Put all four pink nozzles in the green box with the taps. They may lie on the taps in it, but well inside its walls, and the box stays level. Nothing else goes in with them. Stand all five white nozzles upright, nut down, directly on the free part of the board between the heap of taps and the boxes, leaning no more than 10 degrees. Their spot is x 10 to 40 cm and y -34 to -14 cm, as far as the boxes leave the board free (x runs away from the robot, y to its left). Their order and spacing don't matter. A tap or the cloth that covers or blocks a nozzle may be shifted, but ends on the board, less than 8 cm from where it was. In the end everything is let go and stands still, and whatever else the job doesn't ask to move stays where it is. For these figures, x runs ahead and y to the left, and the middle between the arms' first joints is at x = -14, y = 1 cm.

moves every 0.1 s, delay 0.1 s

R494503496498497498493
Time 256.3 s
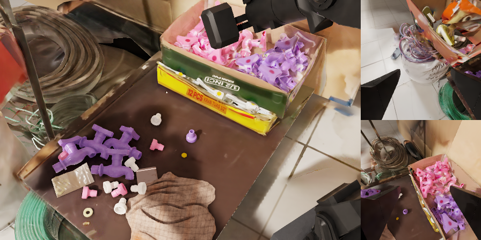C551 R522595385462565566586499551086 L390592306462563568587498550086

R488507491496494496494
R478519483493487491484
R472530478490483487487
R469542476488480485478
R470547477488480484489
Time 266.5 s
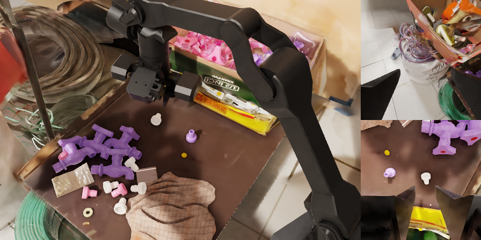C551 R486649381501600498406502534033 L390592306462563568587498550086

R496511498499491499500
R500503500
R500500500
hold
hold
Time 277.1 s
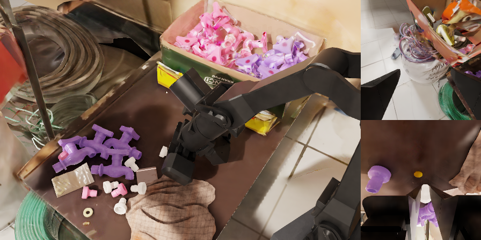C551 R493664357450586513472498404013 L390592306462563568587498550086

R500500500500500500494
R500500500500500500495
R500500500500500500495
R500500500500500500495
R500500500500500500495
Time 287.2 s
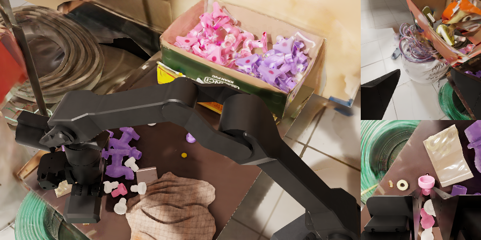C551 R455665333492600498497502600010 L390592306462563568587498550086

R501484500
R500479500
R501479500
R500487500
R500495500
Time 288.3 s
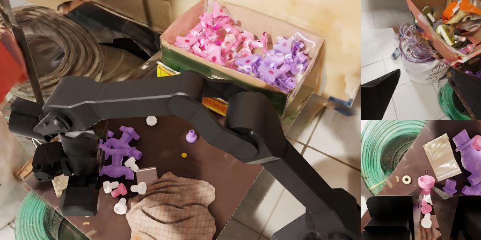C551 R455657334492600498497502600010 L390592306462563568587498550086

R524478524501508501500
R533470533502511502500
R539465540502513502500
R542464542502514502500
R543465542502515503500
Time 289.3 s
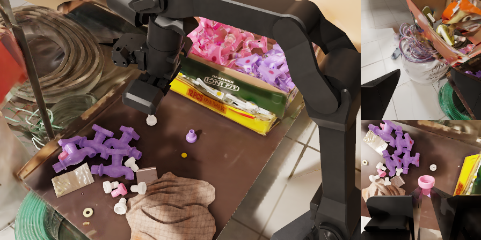C551 R489626370485598509540498592010 L390592306462563568587498550086

R548476547503518502500
R548479547503519502500
R548485548503519501500
R549490549503518501500
R549501548502517500500
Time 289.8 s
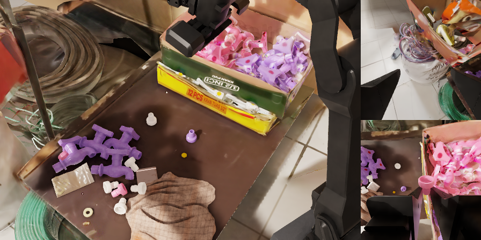C551 R512616395486597519567495574010 L390592306462563568587498550086

R548509547501517500500
R540523538498513499500
R532532532496511498500
R518536518495506498500
R509535508496503499500
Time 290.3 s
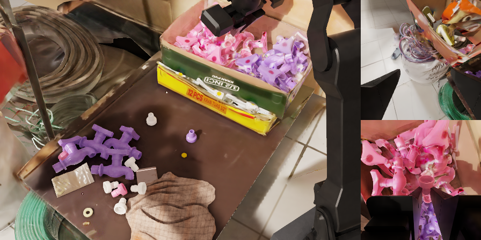C551 R532625414493598520582495556010 L390592306462563568587498550086

R502524502
R501514501499500499500
R500505500
R500502500
R500502499499500500515
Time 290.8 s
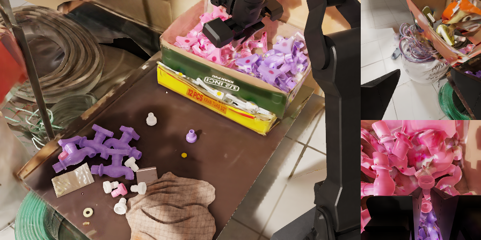C551 R533634415494598517583495556010 L390592306462563568587498550086

R501502500499500500515
R500502500500500500509
hold
hold
hold
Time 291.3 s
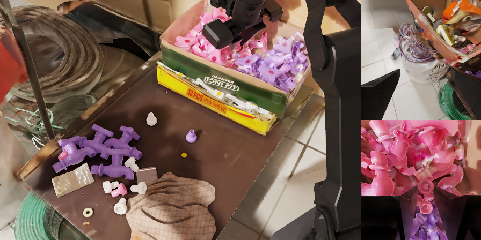C551 R533634415494598517583496556026 L390592306462563568587498550086

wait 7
R500492499
R500484498
R494470491502503503500
R488461484503505506500
R475462470501507509500
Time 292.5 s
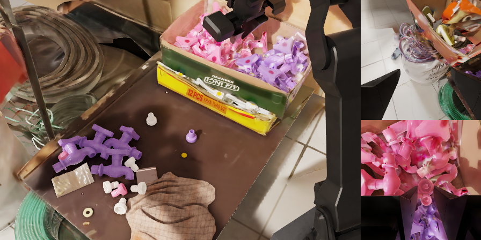C551 R532626413493598518584496554026 L390592306462563568587498550086

R466469460499508512500
R459483451494508511500
R458493448490508510500
R457502447487507508500
R457509446486507507500
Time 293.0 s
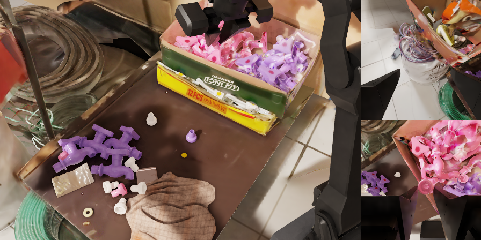C551 R515615391479597513590514541026 L390592306462563568587498550086

R458517447485507505500
R459521448485507503500
R460525450484507500500
R461528451483507498500
R462532452482507495500
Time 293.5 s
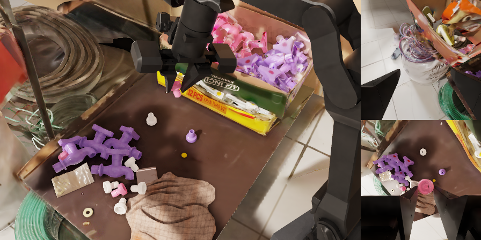C551 R495624365476597491594525524026 L390592306462563568587498550086

R463535453482507494500
R465538455483509492500
R465540456483510490500
R468541459486510489500
R471540463488510490500
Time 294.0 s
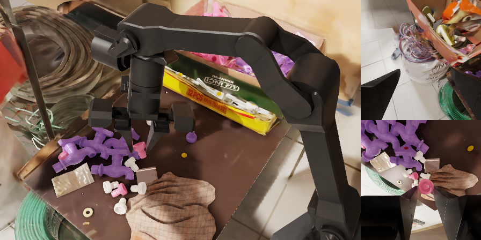C551 R477643342487593467599515503026 L390592306462563568587498550086

R480531474491507493500
R487521484494505495500
R493509493498502498500
R497503498
hold
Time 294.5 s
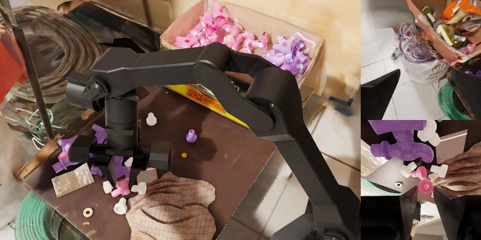C551 R470654332493591458600504492026 L390592306462563568587498550086

hold
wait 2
R500499499501503500500
R501499499503505500500
R502500498504506500500
R502500498504506500500
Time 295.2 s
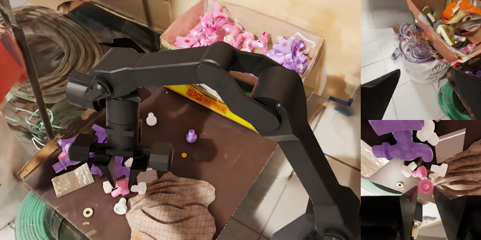C551 R470654332491592461599505488026 L390592306462563568587498550086

R501500499502504500500
hold
hold
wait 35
R500494500
R500488500
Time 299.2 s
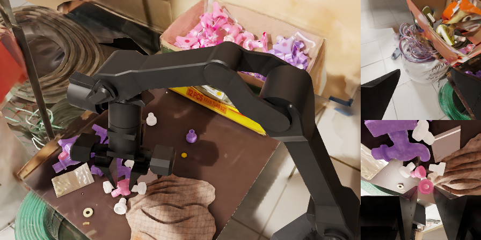C551 R471654331489593464599505484026 L390592306462563568587498550086

R499484501
R500484500
R500490500
R500497500
hold
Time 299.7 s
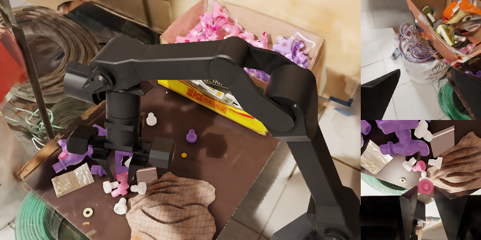C551 R471648331489593464599505484026 L390592306462563568587498550086

hold
R504495506502501501500
R509489513503501502500
R521478528506503504500
R529469539509504505500
R535464547512505505500
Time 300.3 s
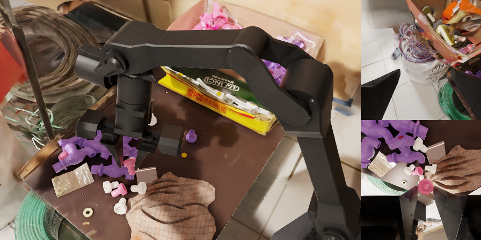C551 R476641339484594470598510481026 L390592306462563568587498550086

R537464549513506504500
R537466549513506504500
R538466551513507504500
R539468552514507502500
R540470553514507501500
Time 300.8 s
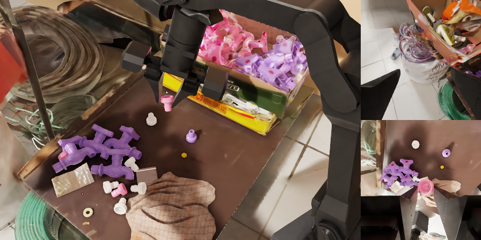C551 R493624364475596492594523475026 L390592306462563568587498550086

R541474553514508499500
R542477554513508498500
R542483555512508496500
R543488556511507495500
R543499556508506494500
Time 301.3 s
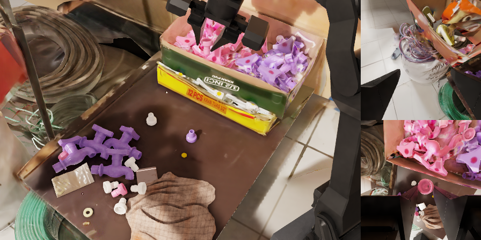C551 R515612395479596519591527468026 L390592306462563568587498550086

R543507555507506493500
R536522546503504492500
R530533537499502492500
R517536522496501494500
R508535511495500496500
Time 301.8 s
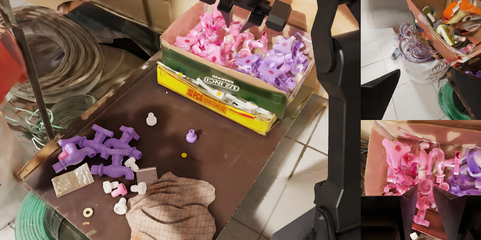C551 R531622415490597523592518464026 L390592306462563568587498550086

R501524503497500498500
R500515501
R500505500
hold
R500500500500500500508
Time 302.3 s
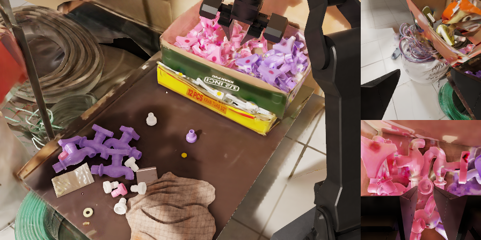C551 R532632416493598520592514463026 L390592306462563568587498550086

R500500500500500500508
R500500500500500500505
hold
hold
hold
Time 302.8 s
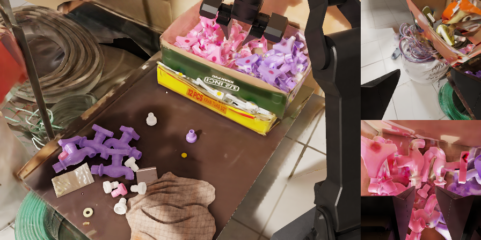C551 R532631416493598520592514463034 L390592306462563568587498550086

hold
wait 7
R500492499
R500485498
R493474490501499501500
R487467481501499503500
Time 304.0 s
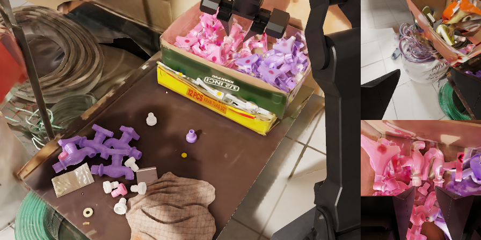C551 R532627415493598520592514464034 L390592306462563568587498550086

R474471466500498506500
R466478457499496508500
R460491450495495507495
R458497448493494507495
R459504446492493506500
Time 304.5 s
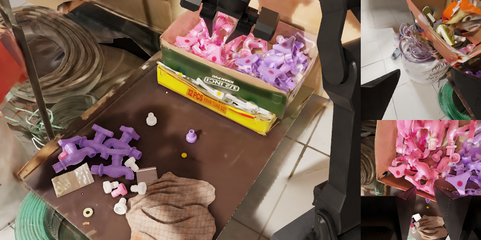C551 R517616396482597516592522468029 L390592306462563568587498550086

R458508446491493504500
R459514447489493502500
R460517448489492502500
R461522449488492501495
R461525449488492499495
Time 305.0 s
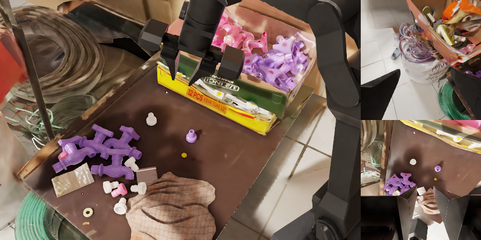C551 R498622369477597497595522476027 L390592306462563568587498550086

R462528451488493498500
R464532452488494497500
R466537455489495497500
R467541456489496496500
R471542461490497496500
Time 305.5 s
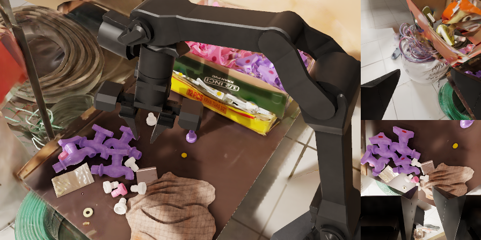C551 R480637345483596476598513483024 L390592306462563568587498550086

R473542465491498496500
R482533476493500497500
R488523485495500498500
R495510494
R498503499
